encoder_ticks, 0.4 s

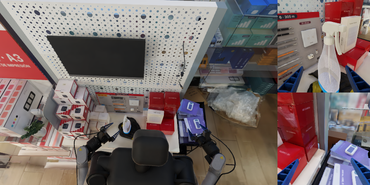R joints 21 -26 -43 -107 75 -61 18, 336 -406 197, 88 38 -28, 39 -92 1, 101. L joints 30 21 19 -122 -65 -58 -4, 297 209 213, 73 -68 -9, -68 -73 1, 79. Camera -82 10 1336, 53 3 -85, 6 -100 0
2285,1751,1564,834,2898,1355,2255,101,2390,2286,2268,660,1312,1393,1999,79

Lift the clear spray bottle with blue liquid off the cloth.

2285,1751,1564,834,2898,1355,2255,101,2383,2295,2243,669,1317,1408,2017,79
